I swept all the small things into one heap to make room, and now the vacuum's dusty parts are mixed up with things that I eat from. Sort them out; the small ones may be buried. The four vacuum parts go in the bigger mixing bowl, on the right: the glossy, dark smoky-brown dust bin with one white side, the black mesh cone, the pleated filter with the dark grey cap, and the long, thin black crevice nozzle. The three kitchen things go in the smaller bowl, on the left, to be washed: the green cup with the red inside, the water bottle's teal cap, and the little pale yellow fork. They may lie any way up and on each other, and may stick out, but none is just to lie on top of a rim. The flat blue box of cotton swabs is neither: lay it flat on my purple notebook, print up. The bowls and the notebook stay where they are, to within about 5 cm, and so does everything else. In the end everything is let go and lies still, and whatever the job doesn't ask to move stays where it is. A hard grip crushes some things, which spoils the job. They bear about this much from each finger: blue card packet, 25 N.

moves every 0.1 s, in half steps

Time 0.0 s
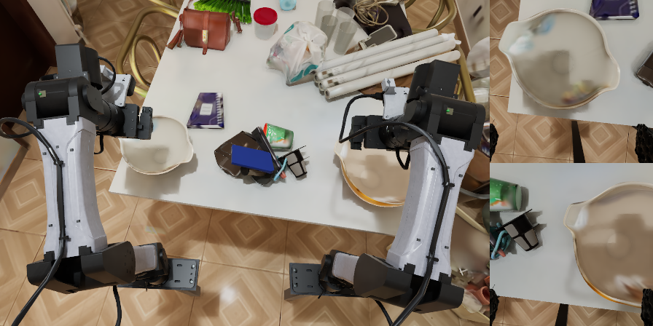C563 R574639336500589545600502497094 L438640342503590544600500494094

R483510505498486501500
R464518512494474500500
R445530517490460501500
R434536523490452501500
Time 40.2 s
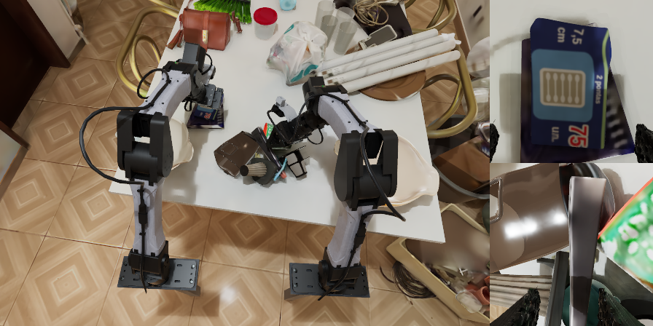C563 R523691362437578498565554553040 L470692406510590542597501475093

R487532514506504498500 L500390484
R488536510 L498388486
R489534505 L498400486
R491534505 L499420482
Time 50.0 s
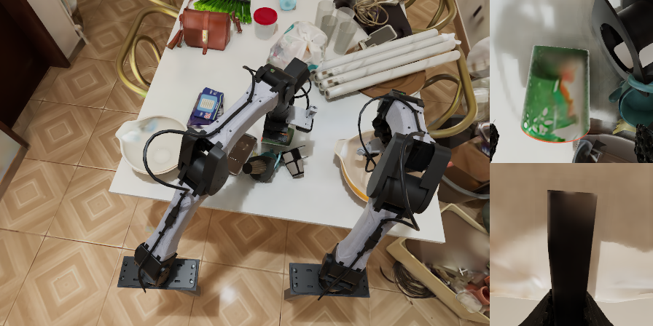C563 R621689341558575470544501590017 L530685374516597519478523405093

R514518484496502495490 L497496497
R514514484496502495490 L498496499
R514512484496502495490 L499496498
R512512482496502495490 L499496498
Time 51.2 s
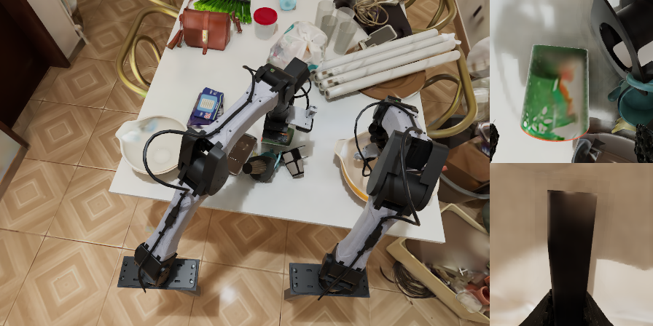C563 R621695341559575470544501590017 L530685373516597519478522405093

R509494481495502497490
R509492487
R506490492
R501492496
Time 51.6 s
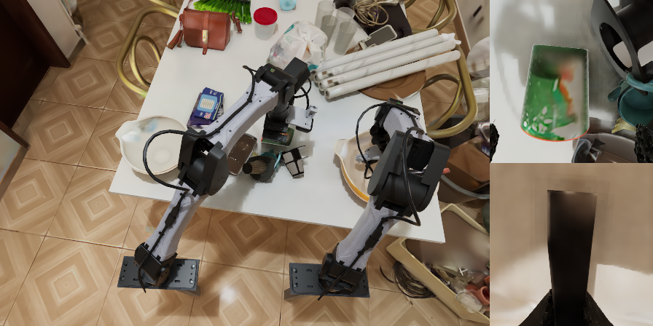C563 R622695339560574468545502589017 L530685373516597519478522405093

R499492498
R498492499
R498492501
R498492501
R498492501
R498492501
R498494499
R498494499
hold
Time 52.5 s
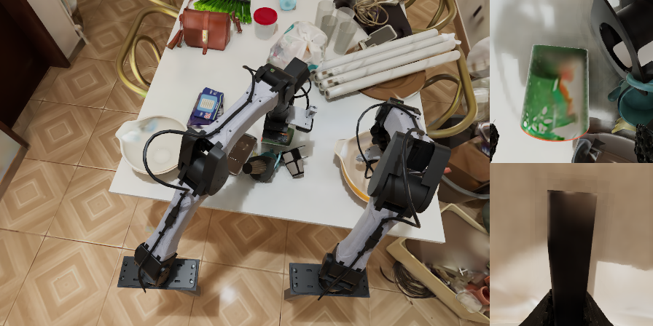C563 R623694339560574469545501589017 L530685373516597519478522405093

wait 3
R499508498
R499514498
R500516500
R500520500
R501524504
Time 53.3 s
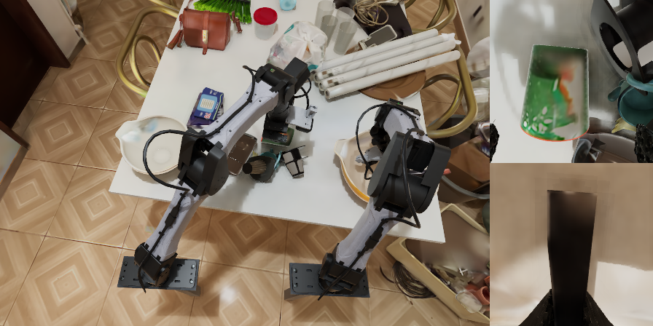C563 R622695338560574468545503589017 L530685373516597519478522405093

R502524506
R503526510
R503530512
R503530512
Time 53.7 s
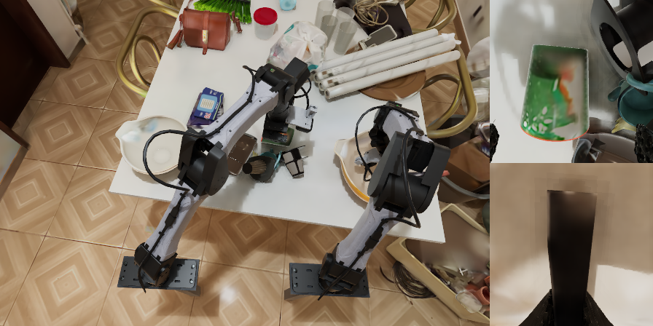C563 R622696337559573467545504589017 L530685373516597519478522405093

R503534512
R504536513
R504536513
R500500500500500500490
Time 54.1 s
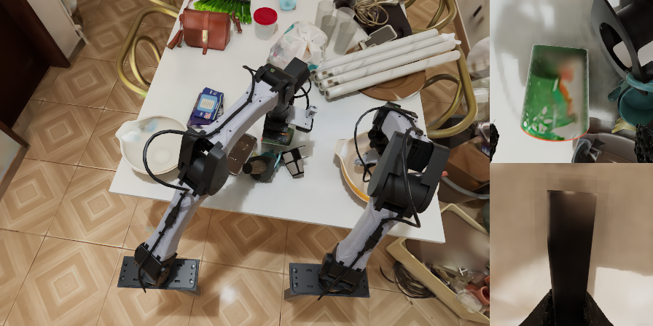C563 R622697337560573467545503589017 L530685373516597519478522405093

R500500500
hold
hold
R500502500500500500518
R500502500500500500518
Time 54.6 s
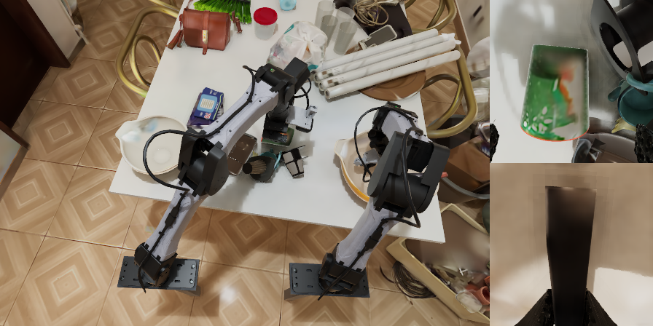C563 R622697337560573467545503589026 L530685373516597519478522405093

R500502500500500500514
hold
hold
hold
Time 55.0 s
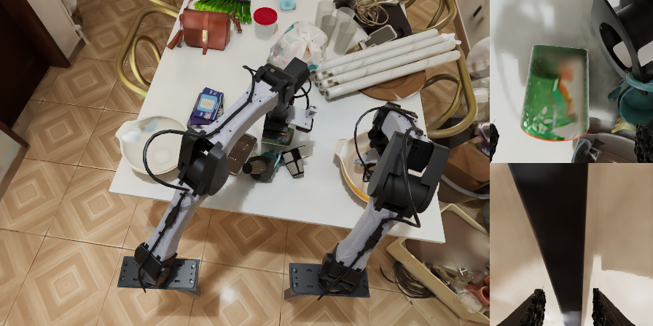C563 R622697337560573467545503589033 L530685373516597519478522405093

hold
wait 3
R488476508 L502526516501502502500
R475452513 L506552529502506501500
R475448515 L509554531502506501500
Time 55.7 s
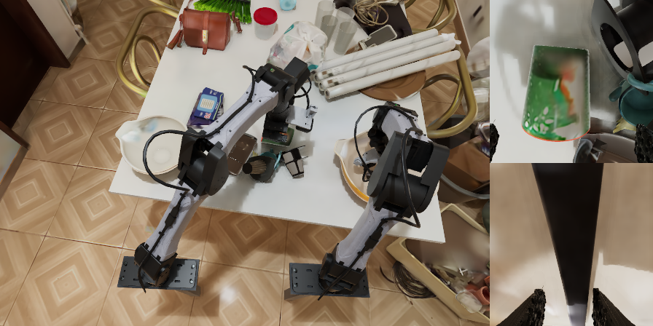C563 R620694337559573466545505589033 L530685374516597520477523406093

R478426519 L510576535501506504500
R484414511 L510598535497504505500
R489412505 L509604533497504505500
R490406501 L510604530497502505500
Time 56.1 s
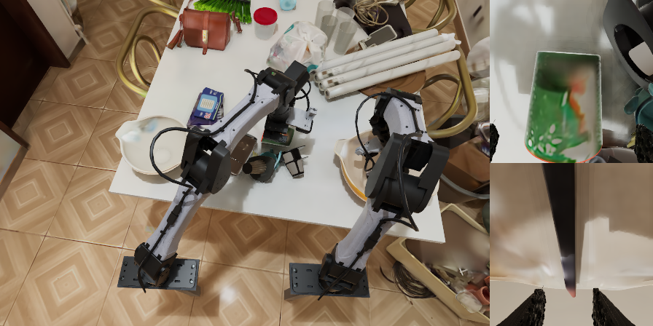C563 R619684340560573467545503589033 L532691377517596520475524406093

R489410497 L509596525
R491416496 L508592523
R492436494 L503584518
R492444494502502499500 L502578514497502505500
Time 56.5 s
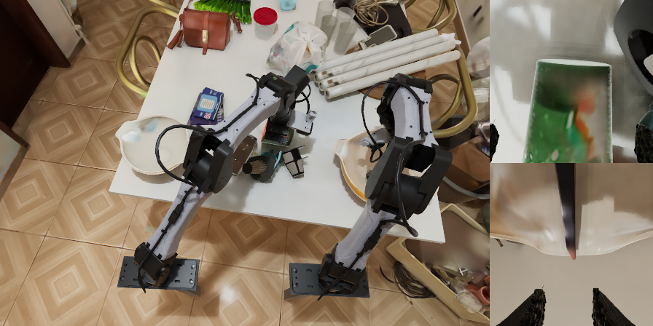C563 R619674340560573468545503589033 L533696379517596521475525406093

R493450496503502497500 L499574513497502505500
R494450500507502496500 L499572511495502505500
R494454502507500494500 L499566511495500505500
R496458501507500494500 L496566509495500505500
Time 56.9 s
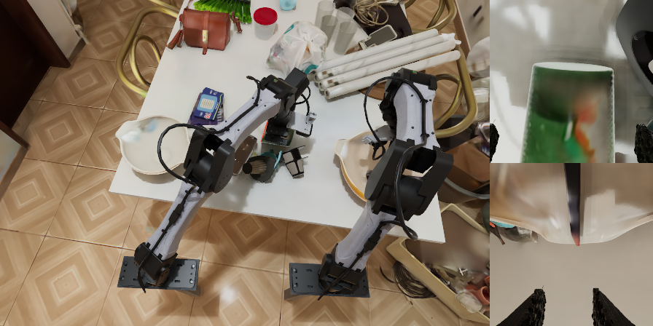C563 R618669339559573467545503589033 L534698379517596521475525406093

R497466503507500494500 L499566511
R499472504507500496500 L499566513
R499476504507502496500 L499570513
R498478507507500496500 L499576511495500505500
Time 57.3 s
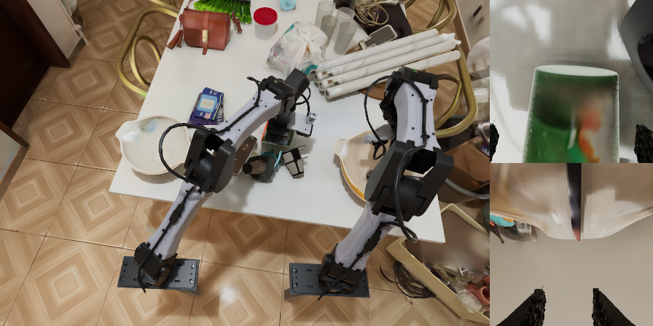C563 R618668339560573467545503589033 L534699380518596521475525407093

R498480507507500496500 L496574509495500505500
R498480507507500496500 L496568507495500505500
R499482504505502496500 L493562506495500505500
R499486504 L493560506495500505500
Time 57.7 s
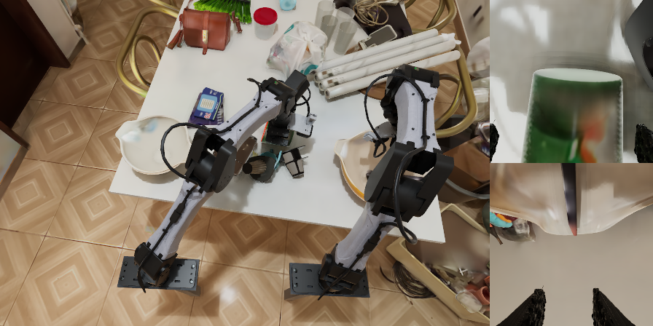C563 R618665340561573469545500589033 L535701381518596522475526407093

R500496500 L493560504495500505494
L493562504495500505494
R500506500 L492556502495500505488
R500506500 L495536504497500505488
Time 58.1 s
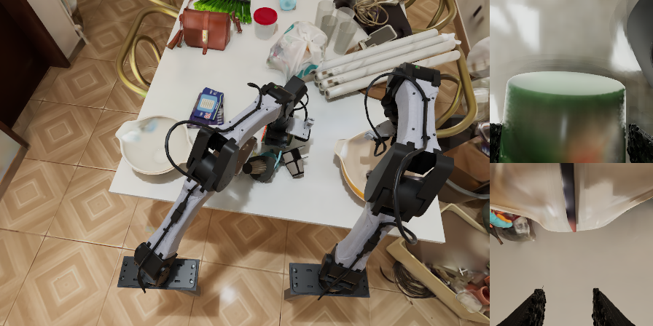C563 R618664340561573470546499589033 L534707381516597520475523406084

R500506500 L499512504501500502488
R500504500 L501494504502500499488
R500504500 L503490503502500499488
R500504500 L503490503502500499488
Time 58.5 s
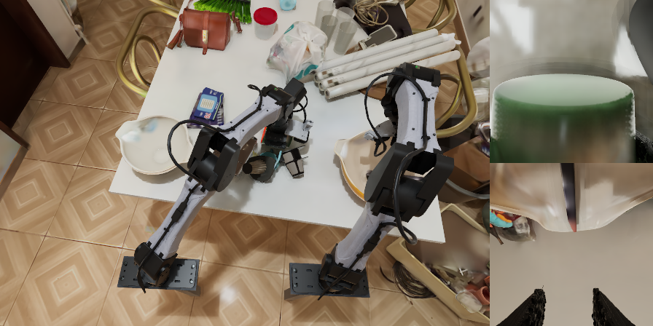C563 R618664340561573469546499589033 L533710381515597519474522406076

R500504500 L503490503502500499494
R500504500 L503490503502500499494
R500504500 L502490501502500499494
R500504500 L502494499500500500504
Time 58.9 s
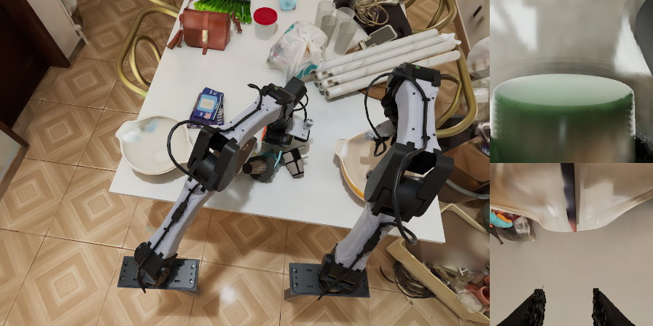C563 R618664340561573469546499589033 L534709382515597520475523406076

R500504500
R500504500 L499498496
R500504500 L498502492
R500504500 L498504492
R500504500 L496504493
R500504500 L496504495
L496504495
L498504494
L498504494
L496504495
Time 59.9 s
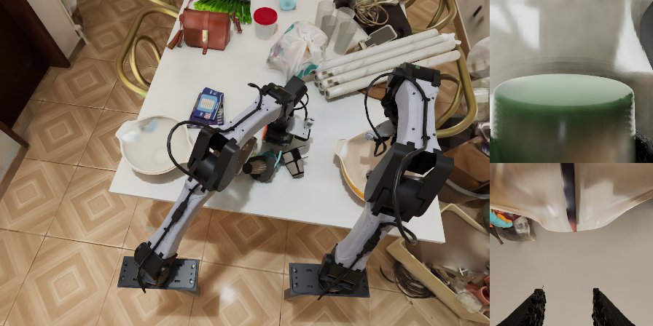C563 R618664340561573469546499589033 L534708382516597521475524406076

L497502497
hold
hold
hold
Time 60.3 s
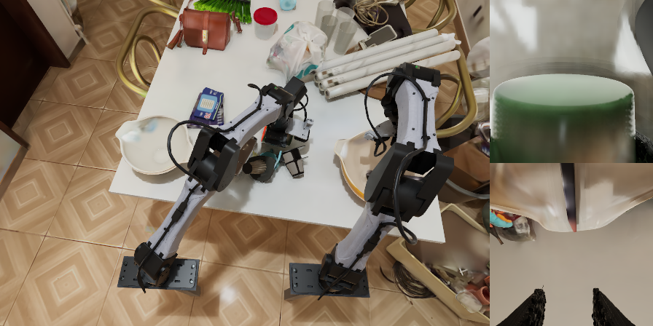C563 R618664340561573469546499589033 L534709382515597520475523406076

hold
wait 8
L502468501503500497500
L502438501505502495500
L501420502507500494500
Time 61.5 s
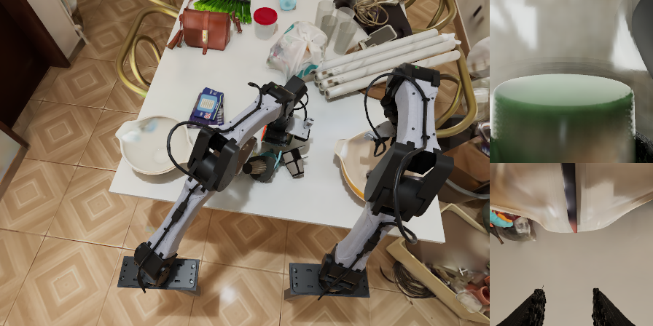C563 R618665340561573469546499589033 L533707382515597520475523406076

L501400504512500490500
L500388500513500488500
L499370498517500485500
L502372501519500484500
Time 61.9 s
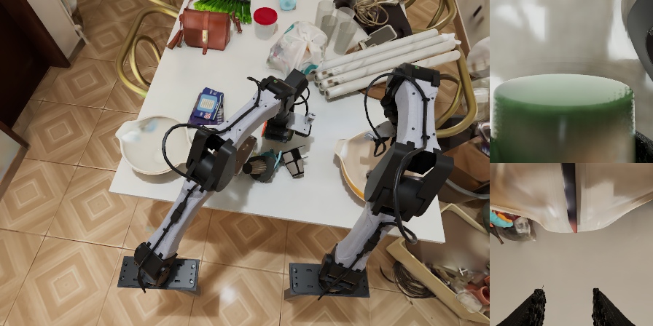C563 R618665340561573469546499589033 L533699381516596522475526407076

R477502506501492504540 L494362502520498484500
R456502512501484510540 L484362500519496484500
R436502518502478514540 L475360499519496486500
R450494516506482513522 L475386499515496487500
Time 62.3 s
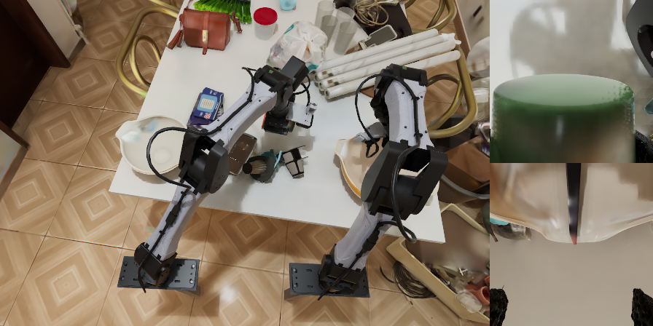C563 R612667342561573471539504592087 L532686381520594527477532408076

R444490514509482516512 L451406497507490494500
R435484512512478520500 L429426491498484501500
R421482516512474522500 L409438486491480505500
R435480514512480520500 L428440489494484502500
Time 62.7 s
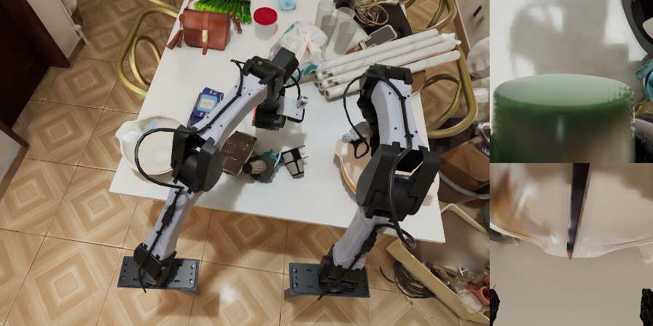C563 R603668344560577477528507596093 L523682380516596524481527405076

R437484513512480520500 L427436485496482501500
R435488512508478521500 L424436480494482502500
R423486513508474523500 L410440475491478505500
R435484512510478520500 L423450478491482505500
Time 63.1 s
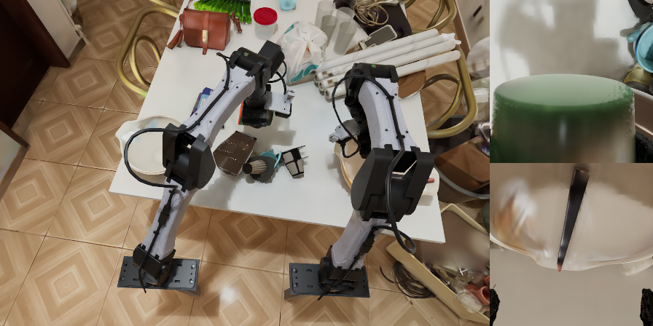C563 R593668347557581484516509598093 L512678380511597520488521403076

R434484510508478523500 L419460477491480505500
R434486510508478523500 L418464473491480505500
R425486513507474525500 L408462469491478505500
R434484510508478523500 L422460474494482502500
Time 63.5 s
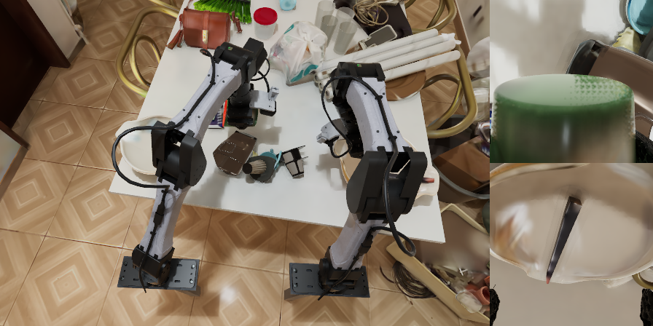C563 R584669349552584489504511599093 L500678378506599513497513401076

R434482510508478523500 L420462474498482501500
R433480512509476525500 L420468472498482501500
R424478517509474526500 L411472471498480501500
R434476516511478524500 L431468484503482497500
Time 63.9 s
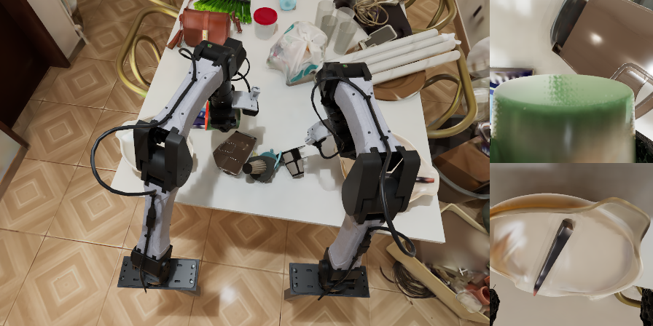C563 R575671350547588492492513599093 L487677374502600508505508400076

R433474519511478524500 L430468486503482497500
R431472521511476524500 L430470486505482496500
R420474524509472526500 L419474483503480497500
R433478519508476523500 L434474487506484498500
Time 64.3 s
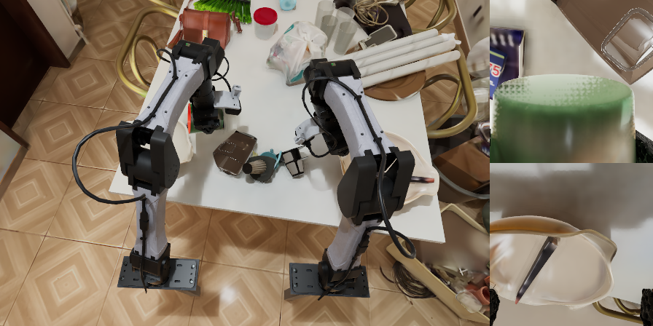C563 R567670353542591497481512597093 L477677372500600505514505401076

R434482518504476524500 L435472489506486498500
R431486519503474524500 L432476486504486499500
R420486524504472528500 L420478481501484498500
R433490519503476524500 L433476483504488499500
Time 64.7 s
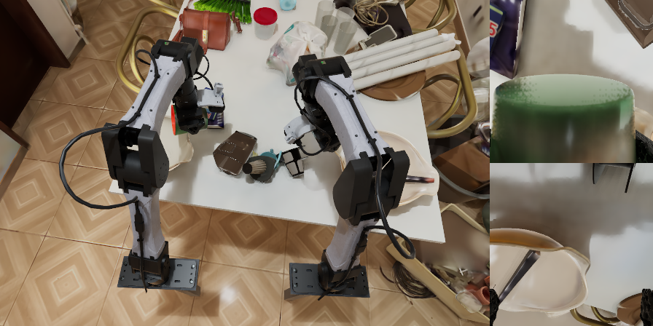C563 R557669355535593503467509594093 L463676371499600503525503403076

R433494519500476523500 L432476479503488497500
R427494522501474525500 L431476476501488498500
R416492525501470527500 L422478472499486498500
R431492519500476523500 L437478474499490498500
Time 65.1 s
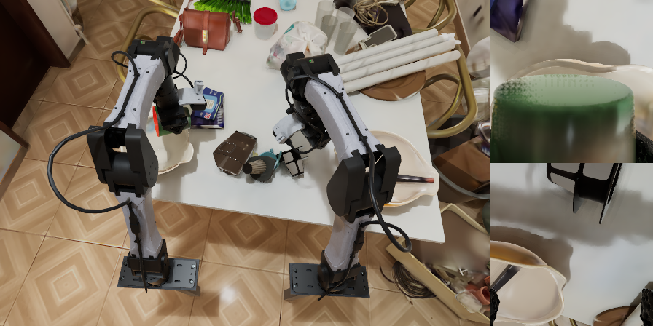C563 R548669357529595505455509589093 L451676371499600502534502406076

R429490520501474525500 L438494470498490499500
R425492521501472525500 L440506465497492497500
R415492522499468527500 L434518464495490497500
R430490515500474523500 L450504478501492498500
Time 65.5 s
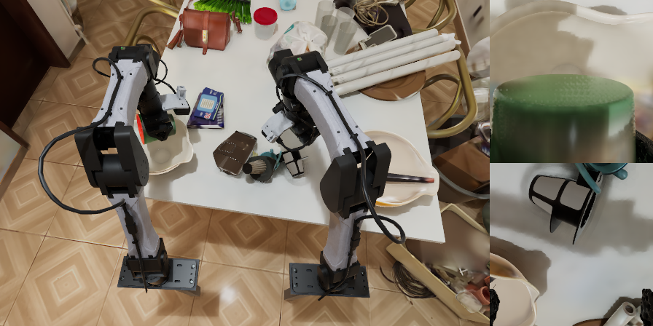C563 R541670360523597507445507583093 L442680367499600496540497409076

R430490515500474523500 L471520492508496498500
R428490516501472525500 L491542496510500497500
R416490519501468527500 L497566497508502498500
R431490515501474525500 L497544505512502499500
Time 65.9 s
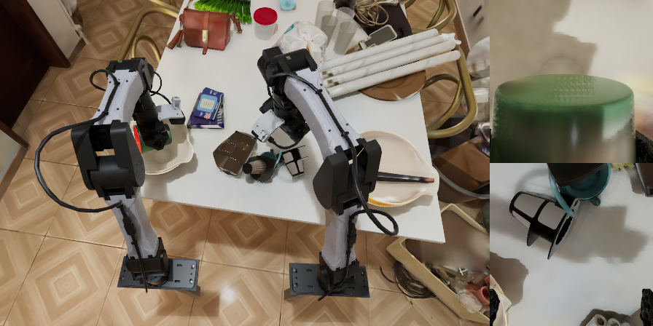C563 R531670362516598509434504575093 L437690364500600492544493410076

R422492518501472527500 L499538513516502498500
R411492523502470529500 L498542515516502500500
R405492524502468529500 L498544509512502499500
R398504522499472527500 L498524509512502499500
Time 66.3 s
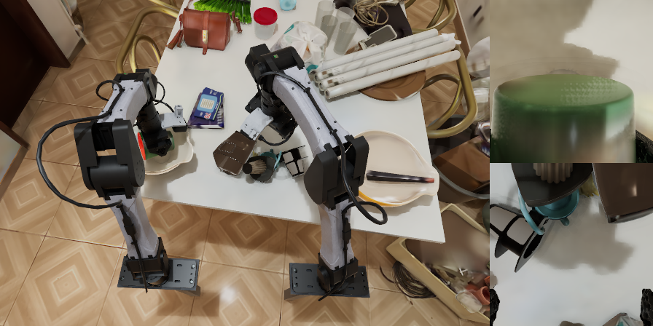C563 R521672365508599510424500565093 L437698364500600494543495410076

R403510518499476525500 L499504511512502499500
R411512516498482523500 L498498507510502499500
R421510514498484521500 L498496501506502498500
R443498510499490519500 L499496496
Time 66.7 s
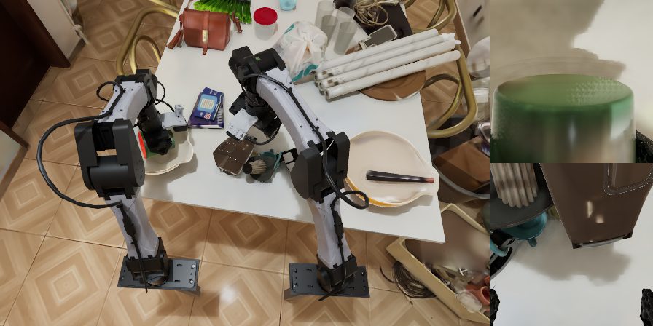C563 R510676367503600509419497559093 L437699366499600497543498410076

R452498507500492516500 L498494494
R457500504500494515500 L500494494
R456502506500494515500 L501490498
R455504508500494515500 L502486501
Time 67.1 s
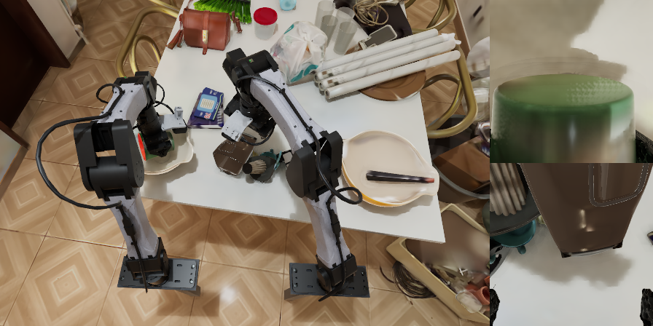C563 R507678368502600508418497557093 L437700365499600497542498409076

R457500510500496515500 L503488503
R461496509500496516500 L502494501
R462496506500496515500
R463496502500496515500
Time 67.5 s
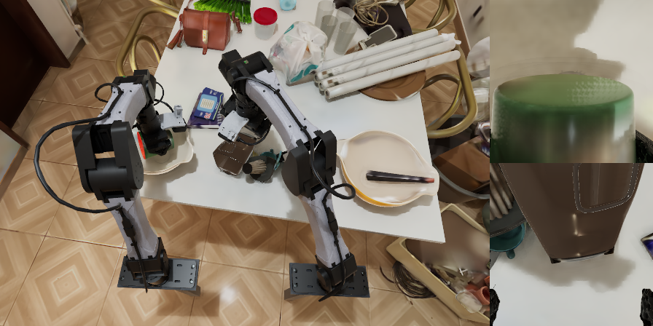C563 R504680369502600508417497556093 L437698365500600499542499409076

R463496502500496515500
R469494500500496515500
R472492504500498515500
R474490503500498515500
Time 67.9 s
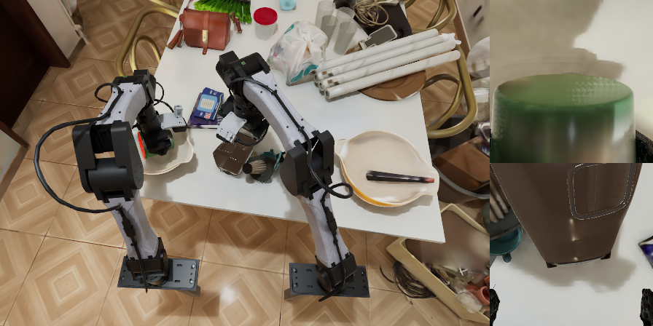C563 R503681369502600507417497555093 L437698365500600499542499409076

R476490504500498515500
R476488503500498515500
R476488503502498514500
R480490501501500512500
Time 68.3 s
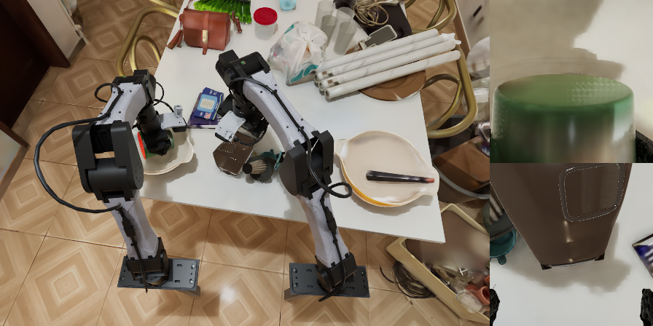C563 R501681369499600507417495555093 L437698365500600499542499409076

R486494502500500508500
R488494503502500506500
R493494504
hold
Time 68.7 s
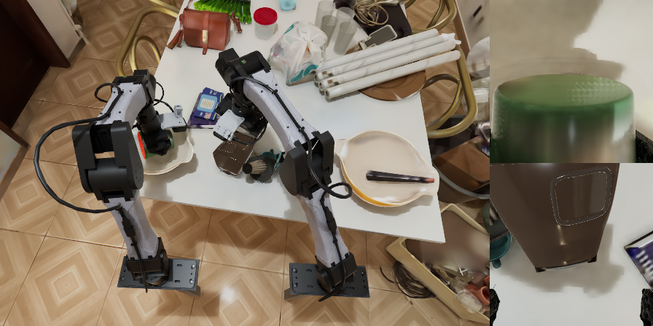C563 R500680369496600507417492555093 L437698365500600499542499409076

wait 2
L500506500
L500512500
L500516500
L499520498
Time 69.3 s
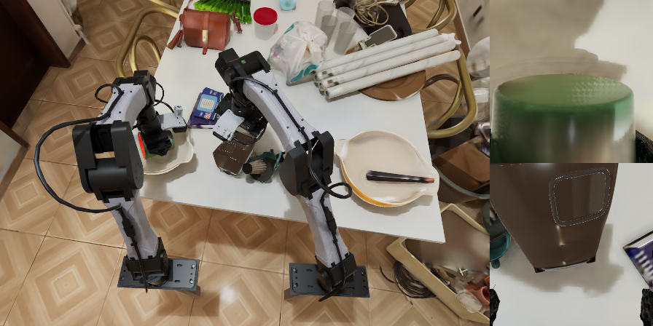C563 R500680369495600507417492555093 L437699365500600499542499409076

L500524500
L500522500
L501524502
L501526502
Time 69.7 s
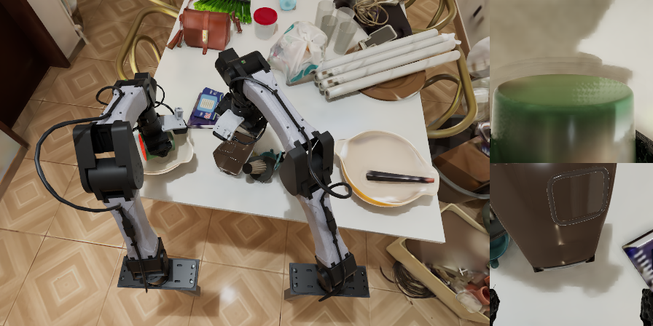C563 R500679369495600508417492555093 L437701365500600500542499409076

L500526500
L500528500
L500532500
L499532498
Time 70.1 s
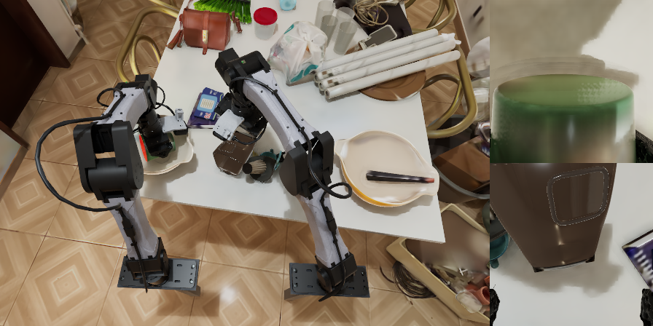C563 R500679369495600508417492555093 L437702366500600501542500409076

L499534498
L499536498
L499536498
L499540498
